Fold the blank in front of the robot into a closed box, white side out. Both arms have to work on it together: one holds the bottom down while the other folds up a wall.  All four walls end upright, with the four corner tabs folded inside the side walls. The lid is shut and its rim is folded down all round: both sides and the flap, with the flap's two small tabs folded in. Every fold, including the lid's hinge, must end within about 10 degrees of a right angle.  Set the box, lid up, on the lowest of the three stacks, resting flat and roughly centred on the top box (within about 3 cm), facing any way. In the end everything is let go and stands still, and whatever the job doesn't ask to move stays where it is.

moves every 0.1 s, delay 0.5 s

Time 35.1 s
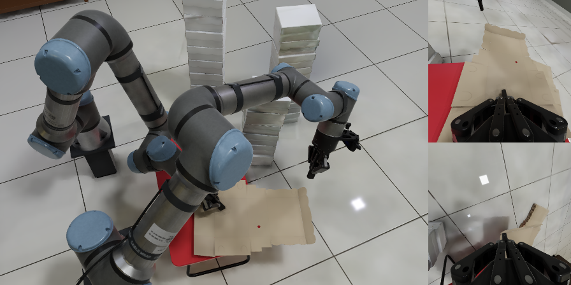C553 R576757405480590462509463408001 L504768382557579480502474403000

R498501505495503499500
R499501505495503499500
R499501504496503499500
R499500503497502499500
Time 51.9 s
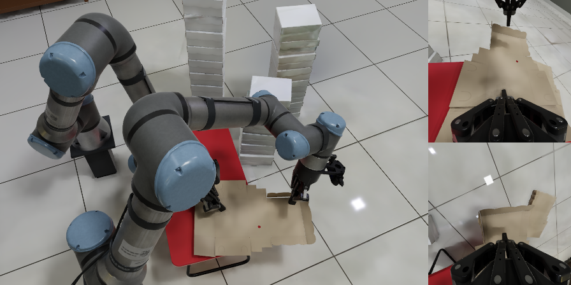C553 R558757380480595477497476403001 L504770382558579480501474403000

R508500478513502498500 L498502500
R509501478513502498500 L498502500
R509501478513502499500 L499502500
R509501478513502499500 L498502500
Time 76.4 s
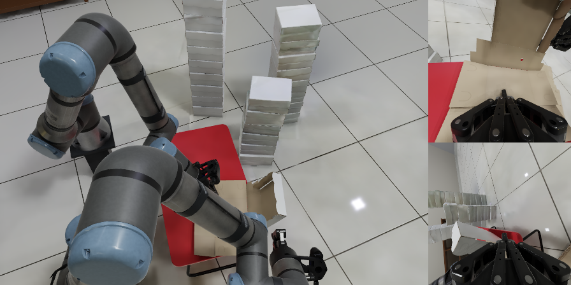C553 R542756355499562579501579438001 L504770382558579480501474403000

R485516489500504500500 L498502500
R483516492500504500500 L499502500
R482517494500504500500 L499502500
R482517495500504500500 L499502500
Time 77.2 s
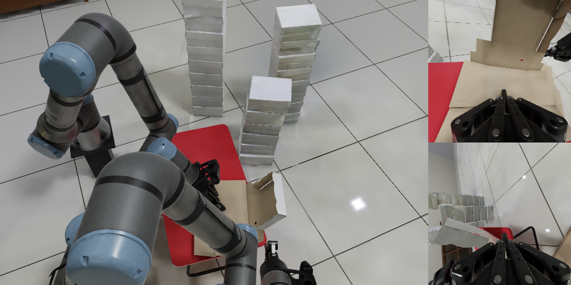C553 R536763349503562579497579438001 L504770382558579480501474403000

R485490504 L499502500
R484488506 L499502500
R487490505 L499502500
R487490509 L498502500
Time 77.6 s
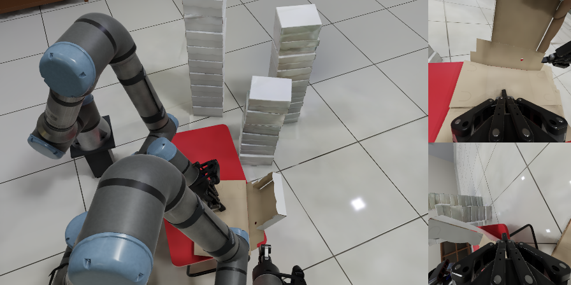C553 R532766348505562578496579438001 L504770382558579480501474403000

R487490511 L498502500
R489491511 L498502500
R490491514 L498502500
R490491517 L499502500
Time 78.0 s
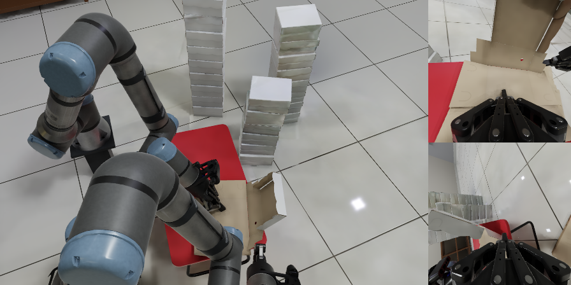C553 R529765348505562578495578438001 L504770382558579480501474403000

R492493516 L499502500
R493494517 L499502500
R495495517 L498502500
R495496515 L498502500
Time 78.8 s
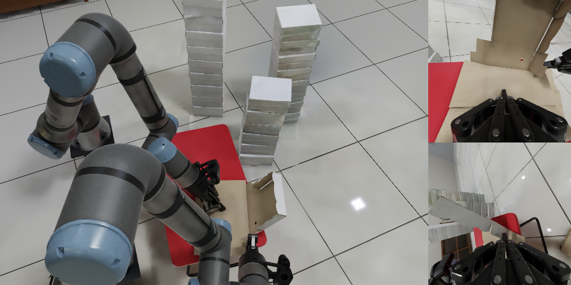C553 R524761354505562578495578438001 L504770382558579480501474403000

R488496491500501499500 L498502500
R483496489 L498502500
R480497489499501498500 L498502500
R478497489 L498502500
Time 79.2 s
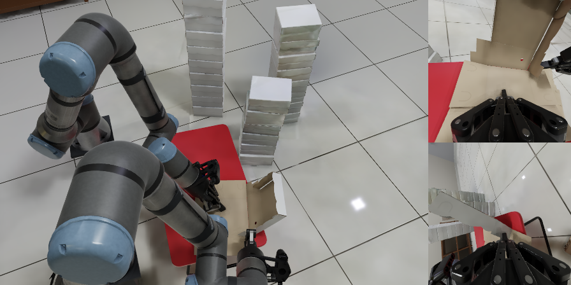C553 R523760357505562578495578438001 L504770382558579480501474403000

R478497490498501498500 L498502500
R480498491 L499502500
R480499491 L499502500
R480499491498501498500 L498502500
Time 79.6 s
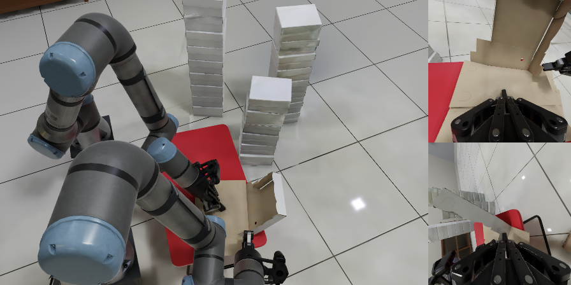C553 R521760355506562578495578438001 L504770382558579480501474403000

R479500490 L498502500
R478500490 L498502500
R478500490498501498500 L498502500
R477500490498501498500 L499502500
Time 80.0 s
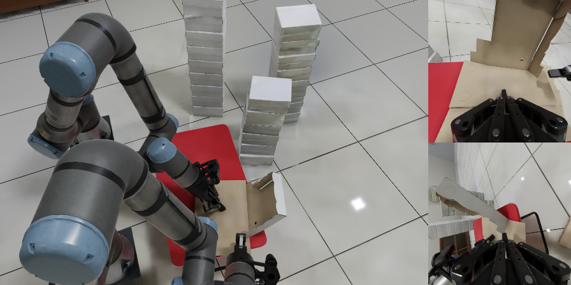C553 R516759353507563577496578437001 L504770382558579480501474403000

R480500491 L499502500
R480500491 L499502500
R480501491498501498500 L498502500
R479502491 L498502500
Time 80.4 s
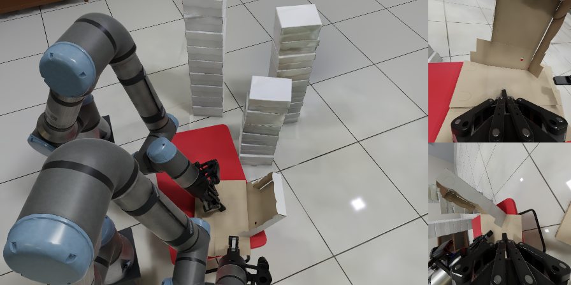C553 R511759350509564577496577436001 L504770382558579480501474403000

R478502491498501498500 L498502500
R478502490498501498500 L498502500
R477502490498501498500 L498502500
R480502491 L499502500
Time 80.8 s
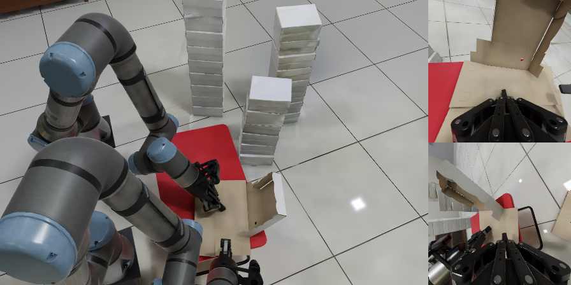C553 R506759348510565576497576435001 L504770382558579480501474403000

R480503492498500498500 L499502500
R480503492 L499502500
R479504492498500498500 L499502500
R478505491 L498502500
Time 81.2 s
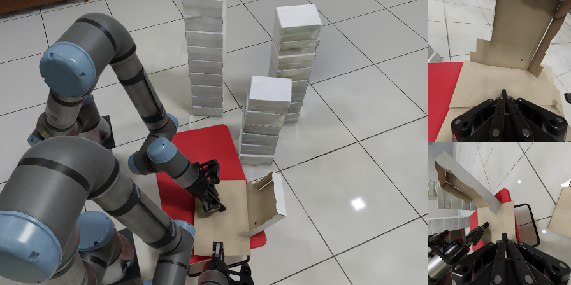C553 R501760346511566575497575434001 L504770382558579480501474403000

R477505491498501498500 L498502500
R477505491 L498502500
R480505492 L498502500
R481506493498501498500 L498502500
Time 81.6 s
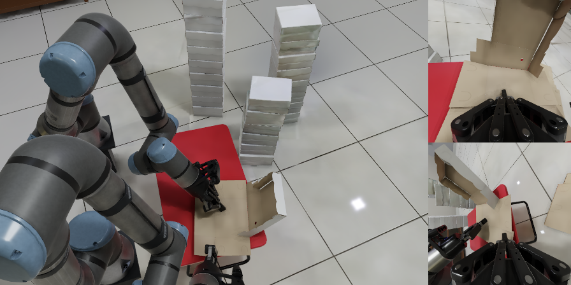C553 R496761344513567574498574433001 L504770382558579480501474403000

R481508494498501498500 L499502500
R481510494498501498500 L499502500
R480511494498501497500 L499502500
R481511494498501497500 L498502500
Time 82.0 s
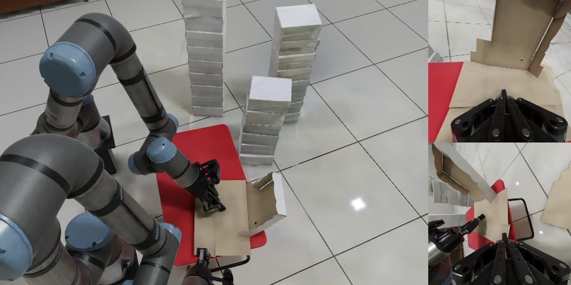C553 R491762342514567573499573432001 L504770382558579480501474403000

R483514497497502497500 L498502500
R486516499496502496500 L498502500
R490514506496502497500 L498502500
R494510513497501498500 L499502500
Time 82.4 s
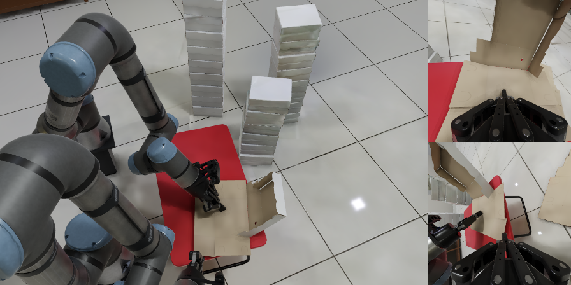C553 R486764340515568571499572431001 L504770382558579480501474403000

R496506516 L499502500
R500497515 L498502500
R502490511 L498502500
R504486508 L498502500
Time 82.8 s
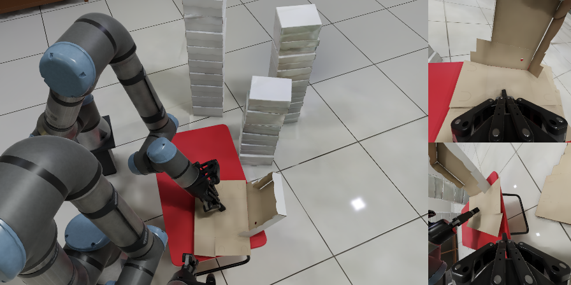C553 R482767339518569570500571429001 L504770382558579480501474403000

R505481507 L498502500
R506480507 L498502500
R507478508 L498502500
R506482507 L498502500
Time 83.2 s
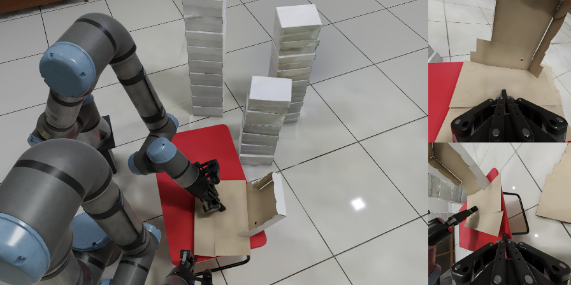C553 R481769342520571568501569428001 L504770382558579480501474403000

R506483509 L498502500
R505484511 L498502500
R505483513 L498502500
R504486511 L498502500
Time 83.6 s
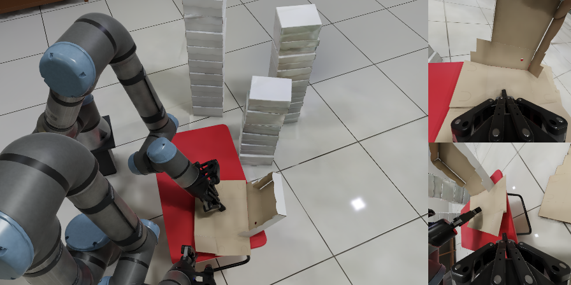C553 R482765344519571568501569428001 L504770382558579480501474403000

R506487513 L498502500
R507487514 L499502500
R509487516 L499502500
R509488515 L498502500
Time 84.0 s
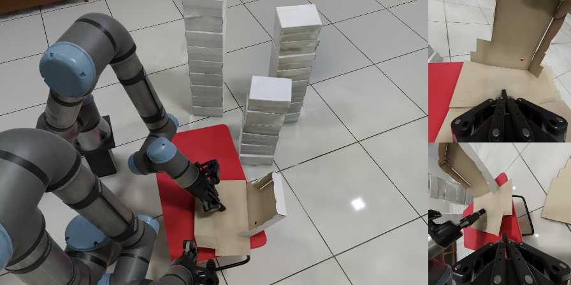C553 R484761346519571568501569428001 L504770382558579480501474403000

R509490514 L498502500
R510492513 L498502500
R510494511 L498502500
R510495510 L498502500
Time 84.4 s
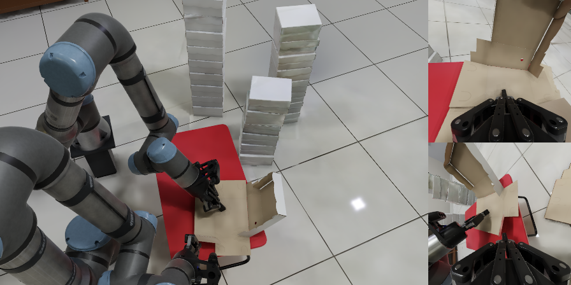C553 R485758349519571568501569428001 L504770382558579480501474403000

R509496509 L498502500
R508496508 L498502500
R507497508 L498502500
R506497507 L499502500
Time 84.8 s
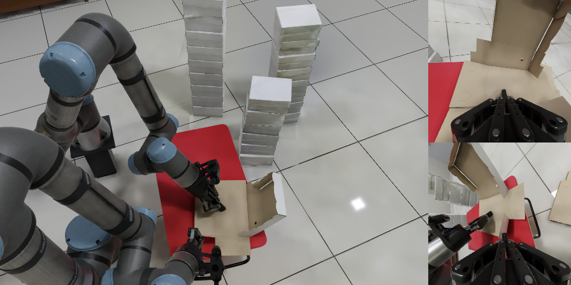C553 R487755352519571568501569428001 L504770382558579480501474403000

R506497507 L499502500
R505498505 L498502500
R503498505 L498502500
R502499505 L498502500
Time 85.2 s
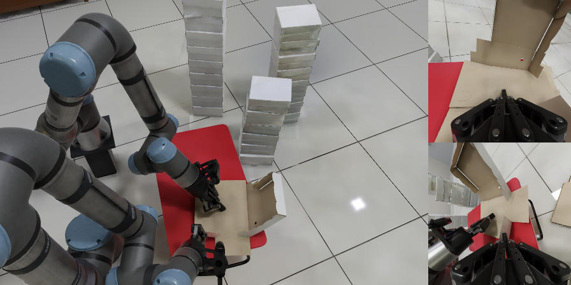C553 R489754354520571568501569428001 L504770382558579480501474403000

R501499505 L498502500
R501500505 L498502500
R500500505 L498502500
R500500504 L499502500
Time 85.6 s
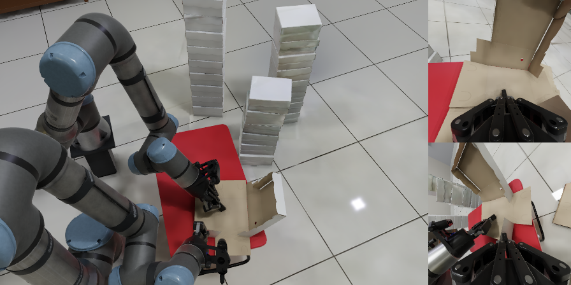C553 R491754356520571568501569428001 L504770382558579480501474403000

R499500502 L499502500
R499499500 L498502500
R499499498 L498502500
R499499497 L498502500
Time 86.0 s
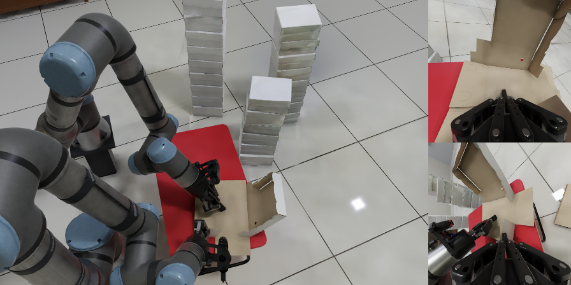C553 R491753357520571568501569428001 L504770382558579480501474403000

R500498497 L498502500
R501497497 L498502500
R501497497 L498502500
R501497496 L499502500
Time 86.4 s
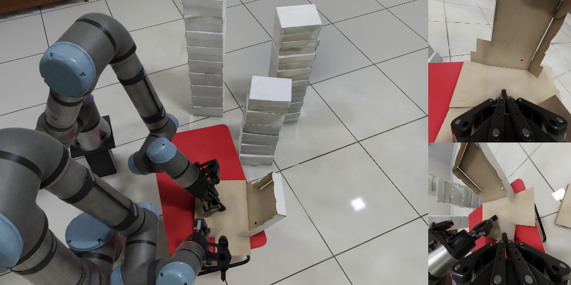C553 R491753357520571568501569428001 L504770382558579480501474403000

R501497496 L499502500
R500498497 L498502500
R500498498 L498502500
L498502500
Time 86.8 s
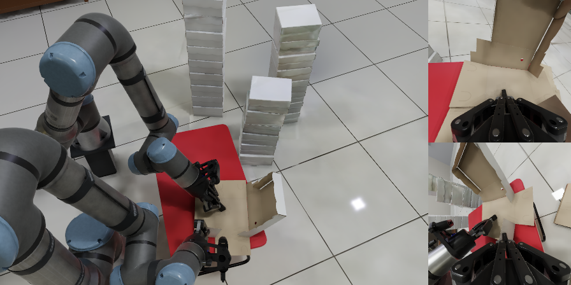C553 R491753357519571568501569428001 L504770382558579480501474403000

L498502500
L498502500
L499502500
L499502500
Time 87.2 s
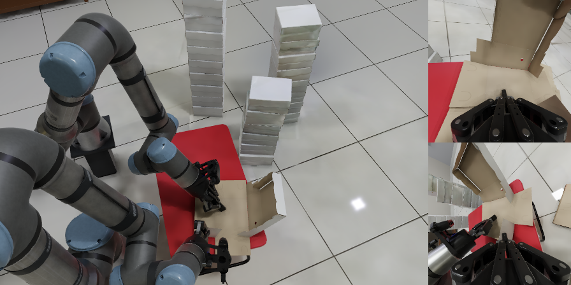C553 R491753356519571568501569428001 L504770382558579480501474403000

L499502500
L498502500
L498502500
L498502500
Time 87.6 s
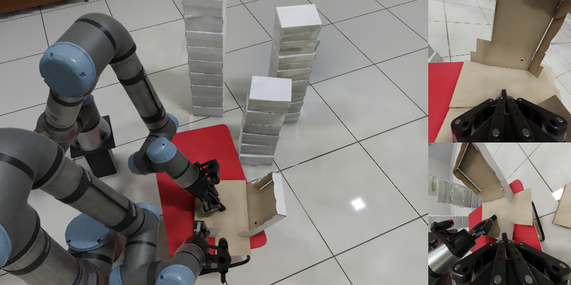C553 R491752356519571568501569428001 L504770382558579480501474403000

L498502500
L498502500
R504502496500500501514 L499502500
R508503491501499501500 L499502500
R511504487 L499502500
R513505484501498502500 L498502500
R514505482501498502492 L498502500
R514505481501498503491 L498502500
R515505481500498503491 L498502500
R513504483500498503491 L499502500
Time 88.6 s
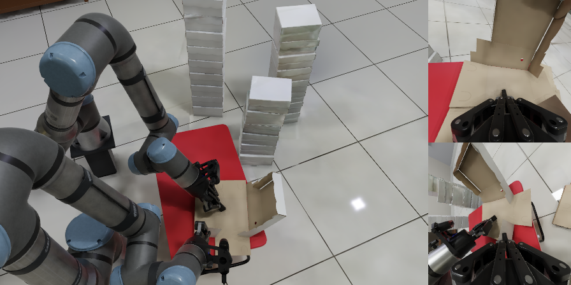C553 R492753355519571568501569428007 L504770382558579480501474403000

R513506485500498502500 L498502500
R514508486501498502505 L498502500
R515511487501498502505 L498502500
R516512487501497502505 L498502500
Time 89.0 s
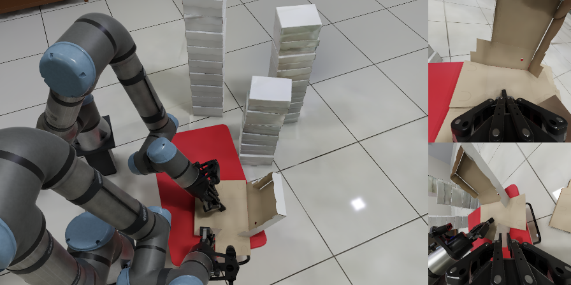C553 R495754351517570569501570428011 L504770382558579480501474403000

R517513488501497503505 L499502500
R517513488501497503500 L499502500
R517513488500498503500 L498502500
R514512489500498502500 L498502500
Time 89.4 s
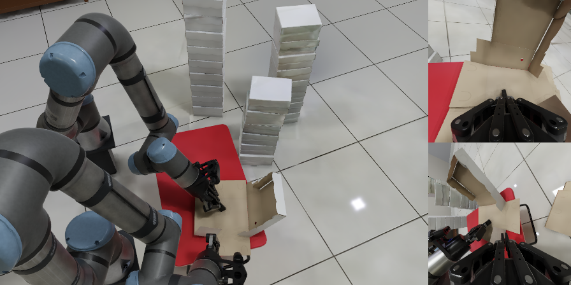C553 R498755347515571569501570428006 L504770382558579480501474403000

R514513492500498503500 L498502500
R513515494501497503500 L498502500
R514517497501496504500 L498502500
R514519498501496504500 L499502500
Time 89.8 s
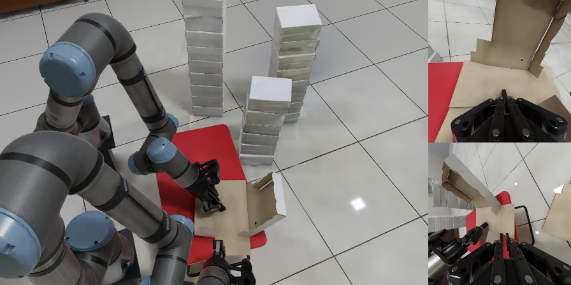C553 R503758344512570570501570429010 L504770382558579480501474403000

R513519500501495506509 L499502500
R512519502502494507509 L499502500
R508515508501495506509 L498502500
R505512514501496504509 L498502500
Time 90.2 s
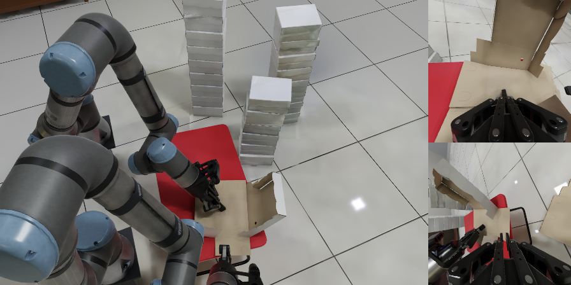C553 R506761342509570570501571429010 L504770382558579480501474403000

R503508516500497502500 L498502500
R501499515 L498502500
R500491512 L499502500
R499491508 L499502500
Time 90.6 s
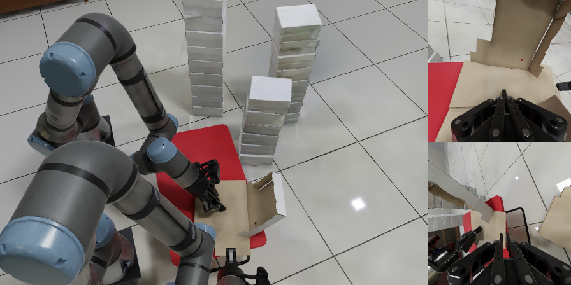C553 R509765342503570571501571430014 L504770382558579480501474403000

R499486508 L499502500
R499484509 L498502500
R499483510 L498502500
R499482513 L498502500
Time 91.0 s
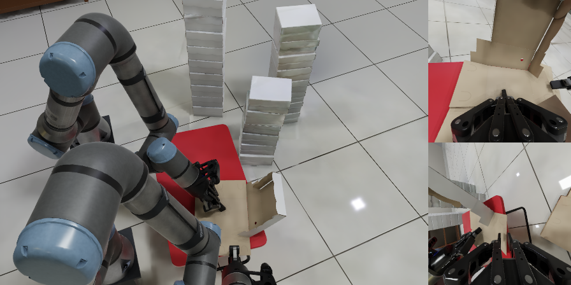C553 R511767345499570572501572430020 L504770382558579480501474403000

R499482515 L498502500
R499483517 L499502500
R499487513 L499502500
R499490513 L498502500
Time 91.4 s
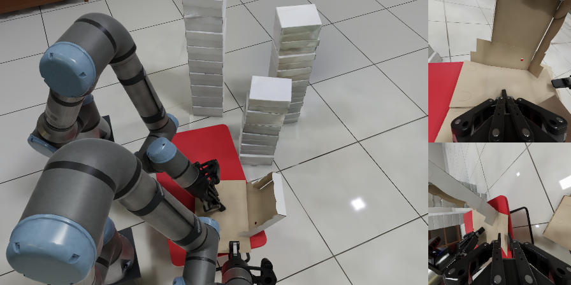C553 R511764347499570572501572430020 L504770382558579480501474403000

R499492513 L498502500
R499493514 L498502500
R499493514 L498502500
R499495511 L499502500
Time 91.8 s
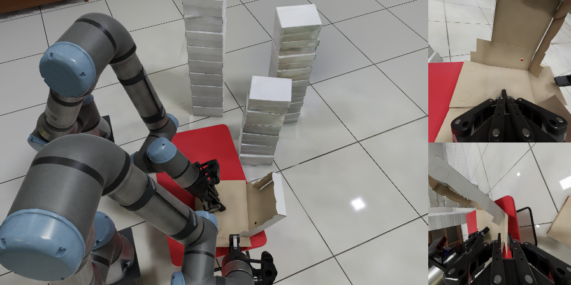C553 R511759350499570572501572430020 L504770382558579480501474403000

R499496511 L499502500
R499496510 L499502500
R499497510 L498502500
R499497510 L498502500
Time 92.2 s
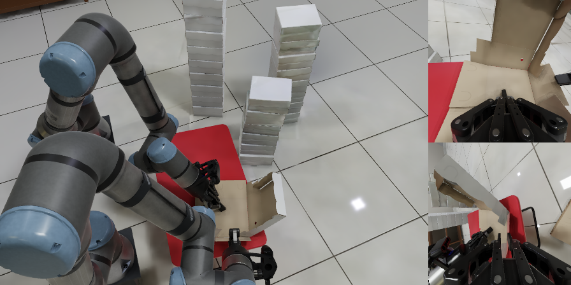C553 R510757353499570572501572430020 L504770382558579480501474403000

R500498509 L498502500
R500498508 L498502500
R500499508 L499502500
R499499507 L499502500
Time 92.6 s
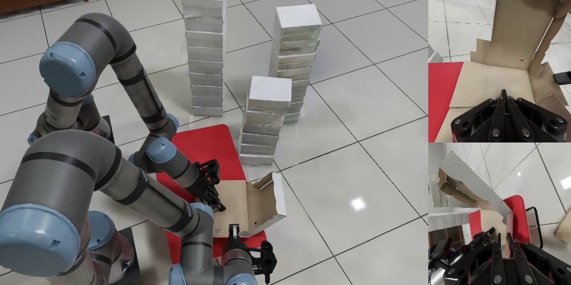C553 R510756356499570572501572430020 L504770382558579480501474403000

R499499507 L498502500
R499496500 L498502500
R499493494 L498502500
R499493493 L499502500
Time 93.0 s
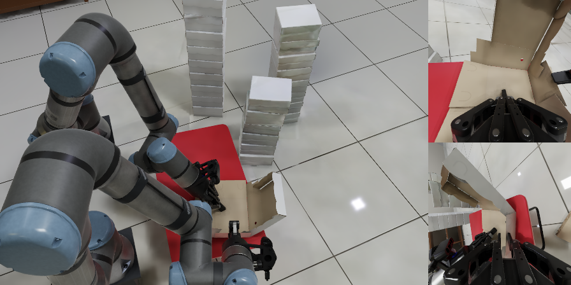C553 R510756358499570572501572430019 L504770382558579480501474403000

R500494493 L498502500
R500497495 L498502500
R500498497 L498502500
L498502500
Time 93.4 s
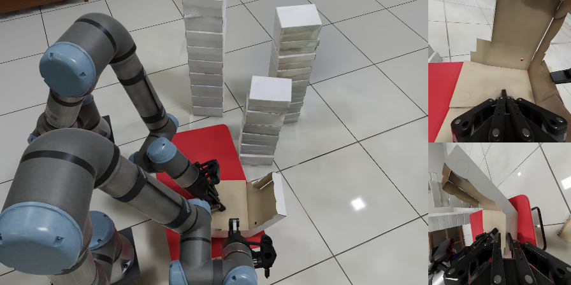C553 R510755359499570572501572430019 L504770382558579480501474403000

L499502500
L499502500
L499502500
L498502500
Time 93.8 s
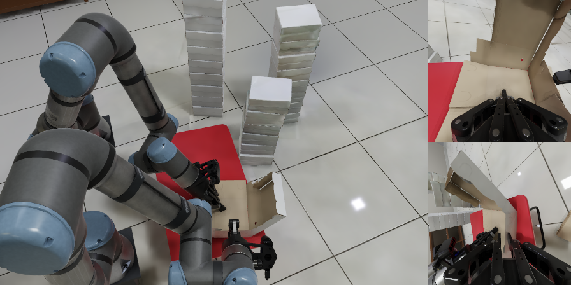C553 R510754358499570572501572430019 L504770382558579480501474403000

L498502500
L498502500
L498502500
L498502500
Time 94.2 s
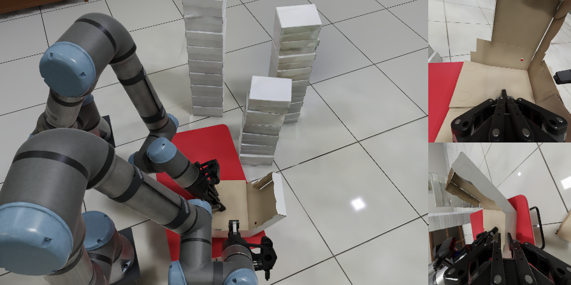C553 R510754357499570572501572430019 L504770382558579480501474403000

L499497504498499501500
L500492507495498501500
L501487510493497502500
L503483512492497501500
L504479513491497501500
L504479513491497501500
R501496504 L505482515491497501500
R501491508499500501500 L506485517491497501500
R502487511 L507488518491496501500
R503484514497500500500 L507490519491496502500
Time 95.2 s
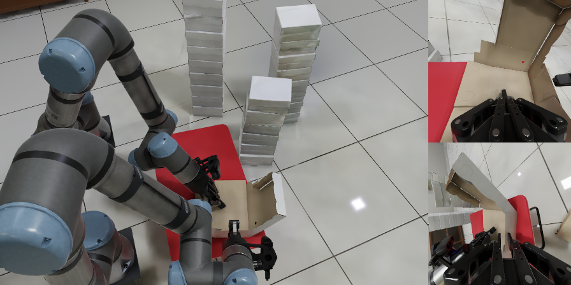C553 R510754357499570572501572430019 L504768384557579477504470405000

R503482514497500500500 L508491520491496501500
R504481515497500500500 L508491520491497501500
R503483513497500500500 L507492518492497501500
R504488516496500500494 L508493518492497501500
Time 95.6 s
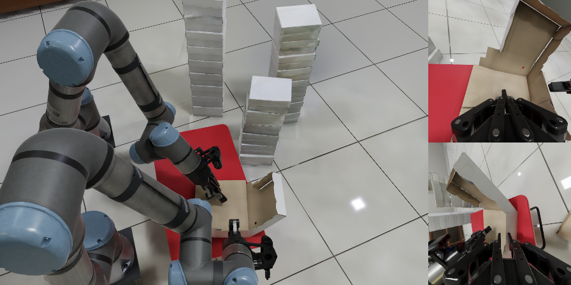C553 R510753358499570572501572430019 L505764388557577473506463407000

R504492518495500500494 L508494518493497501500
R504496520494500500494 L509495519492497501500
R505498522493500499490 L510496519492497501500
R505499523493500499500 L510496519492497501500
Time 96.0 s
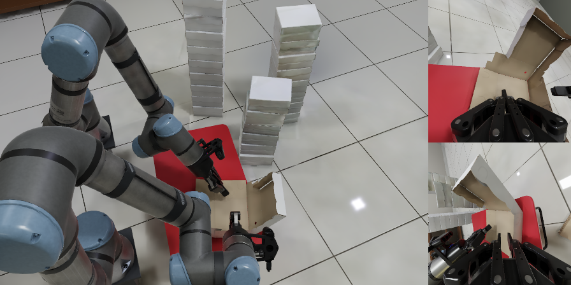C553 R511749361499571570501570429019 L507762393557576469510456411000

R505500524492500499500 L510496519492497501500
R504501523493500500500 L510497519492497501500
R504504522493500500500 L511498519492497501500
R504508521493500500500 L511499518492497501500
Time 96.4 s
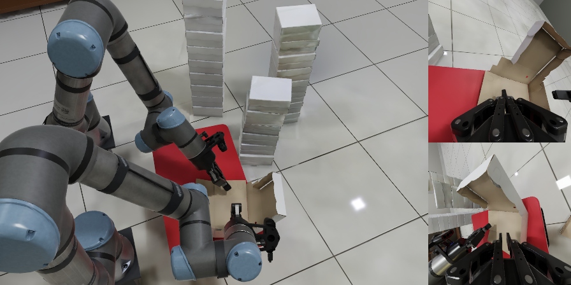C553 R512747366499574567501567426014 L509761397557574466512451414000

R504511520493500500500 L512500518492497501500
R504513520492500500500 L513500518492497501500
R504515519492500500500 L514500518492497501500
R504515519492500500500 L514499518492497501500
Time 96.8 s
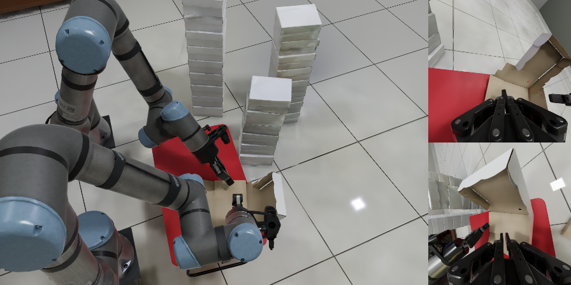C553 R513747371499578563501563422009 L511760402557573462515445418000

R504515519492500500500 L514499517492497501500
R503517516493500500500 L515500515492497501500
R503519514493500500500 L516501513492497501500
R502521511493500500500 L518502512492497501500
